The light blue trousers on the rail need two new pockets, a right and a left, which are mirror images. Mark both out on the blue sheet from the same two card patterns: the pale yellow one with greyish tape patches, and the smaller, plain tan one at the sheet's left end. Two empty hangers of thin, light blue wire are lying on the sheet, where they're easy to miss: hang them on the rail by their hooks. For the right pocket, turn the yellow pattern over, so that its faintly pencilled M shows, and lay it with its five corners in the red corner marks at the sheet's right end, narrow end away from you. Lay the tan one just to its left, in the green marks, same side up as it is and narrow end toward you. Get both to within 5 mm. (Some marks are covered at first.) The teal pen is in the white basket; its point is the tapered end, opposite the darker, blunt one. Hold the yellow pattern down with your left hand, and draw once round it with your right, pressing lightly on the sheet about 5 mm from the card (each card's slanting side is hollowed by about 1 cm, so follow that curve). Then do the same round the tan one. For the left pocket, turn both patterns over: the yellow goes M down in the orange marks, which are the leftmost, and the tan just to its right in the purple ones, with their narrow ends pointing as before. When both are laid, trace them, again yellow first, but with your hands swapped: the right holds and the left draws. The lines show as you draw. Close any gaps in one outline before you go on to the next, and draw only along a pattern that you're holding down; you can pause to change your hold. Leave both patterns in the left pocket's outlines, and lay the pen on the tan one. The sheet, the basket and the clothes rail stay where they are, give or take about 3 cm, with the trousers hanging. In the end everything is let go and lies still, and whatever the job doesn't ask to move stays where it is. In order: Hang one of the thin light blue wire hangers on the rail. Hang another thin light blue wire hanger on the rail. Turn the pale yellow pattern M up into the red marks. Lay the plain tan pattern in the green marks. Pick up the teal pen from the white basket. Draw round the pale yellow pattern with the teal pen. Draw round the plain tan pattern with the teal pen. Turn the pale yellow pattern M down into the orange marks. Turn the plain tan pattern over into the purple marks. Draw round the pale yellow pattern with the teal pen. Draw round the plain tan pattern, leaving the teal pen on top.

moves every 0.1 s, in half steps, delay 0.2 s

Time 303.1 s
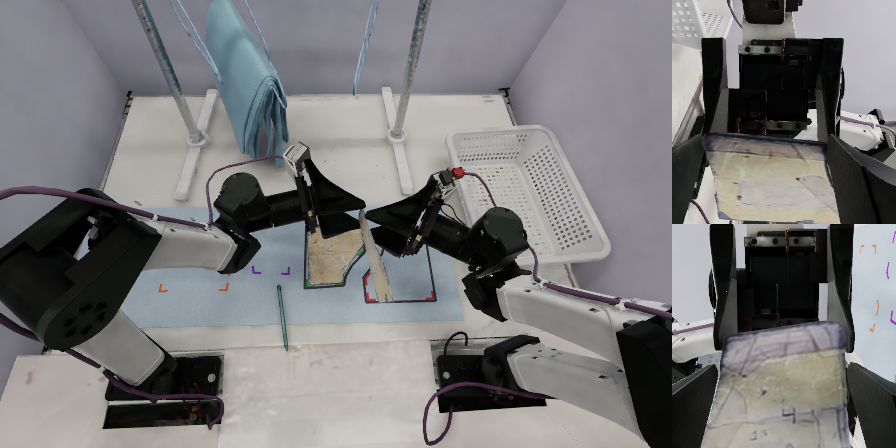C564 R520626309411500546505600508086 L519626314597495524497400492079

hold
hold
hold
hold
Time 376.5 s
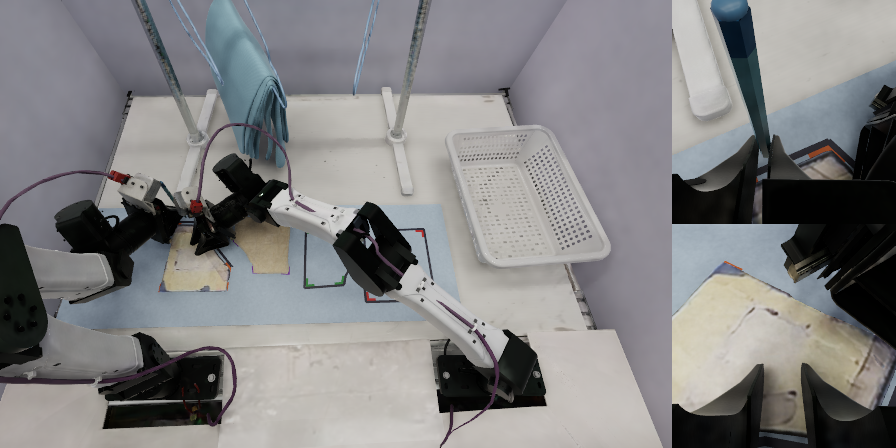C564 R427671313418525449447499585024 L421664335537534587592500461007

R503506501
R502506499
R502506499
R502506499
R502506499
R502506499 L500520494
R502506499 L497540486
R502506499 L495536483495500498494
R502504499 L493522477492500497494
R502504499 L463518476487486499494
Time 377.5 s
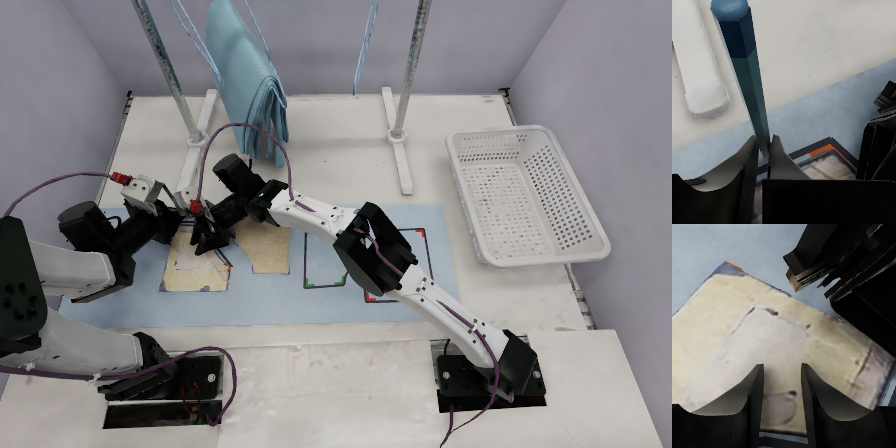C564 R427671313418525449447500585024 L421665335537534586592499461007

R502504499 L432522482486472501494
L427524488486470503494
R502504499 L425524489490470506494
R502504499 L427524488490474506494
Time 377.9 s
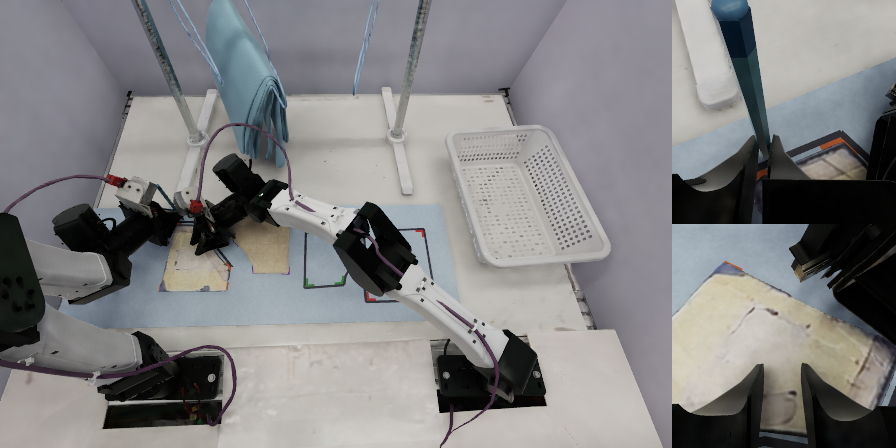C564 R427671313418525449447500585024 L418666335535534587593498464007

R502504499 L457534463481480501494
R502504499 L489544440473488498494
R502504499 L525554417465494494494
R501504497 L529552409465494494494
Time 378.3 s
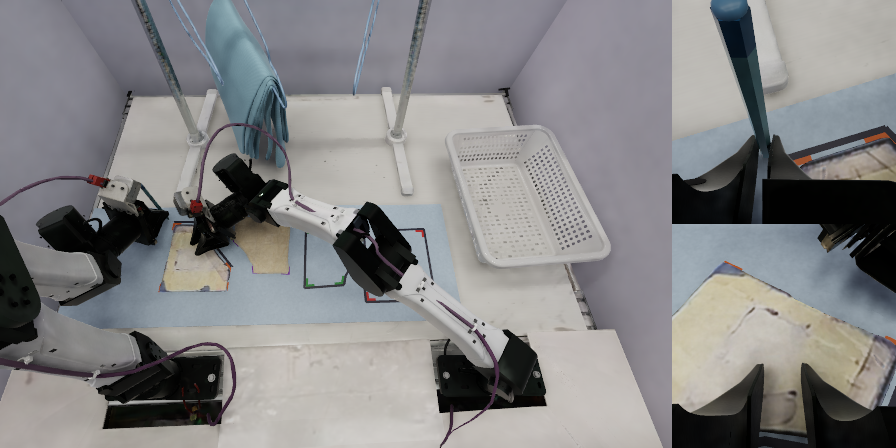C564 R427671313418525449447500585024 L410666334527535590596499472007

R502504499 L526552408465492494494
R502504499 L516554410464490495494
R502504499 L510554410462490498494
R501504497 L507554409462488498494
